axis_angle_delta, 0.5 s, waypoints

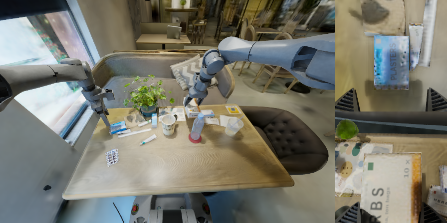R 638 -143 174, 25 9 -96, 11 -99 -6, 78. L 561 412 121, 0 0 -100, -92 -38 0, 93. Base. Camera 58 23 685, 71 0 -70, -1 -100 0

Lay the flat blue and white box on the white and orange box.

right position: -2.2 3.3 4.7; rotation: 0.03 0.00 1.00 7.5; gripper: 7.5
left position: -0.2 0.1 -0.1; rotation: 0.14 0.98 0.10 0.9; gripper: 9.6
base: 0.0 0.0 0.1
